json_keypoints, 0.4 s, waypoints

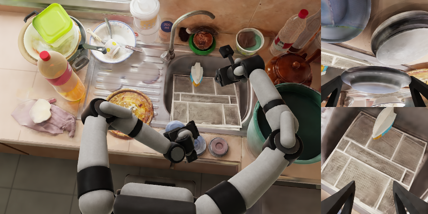R 518 -222 173, 23 29 -93, 45 -88 -16, 49. L 304 -60 70, 38 25 -89, -49 87 4, 88. Camera 3 -10 1225, 33 2 -94, 8 -100 0
{"right": {"points": [490.8, -256.9, 285.1, 502.2, -191.9, 179.0, 533.8, -252.8, 167.8]}, "left": {"points": [258.4, -90.3, 176.6, 277.0, -13.0, 71.9, 330.3, -106.5, 67.7]}}

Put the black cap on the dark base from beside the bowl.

{"right": {"points": [490.9, -257.0, 285.2, 502.2, -191.7, 179.3, 534.1, -253.2, 168.0]}, "left": {"points": [216.9, -169.9, 155.9, 238.8, -97.2, 50.5, 287.3, -184.2, 47.6]}}
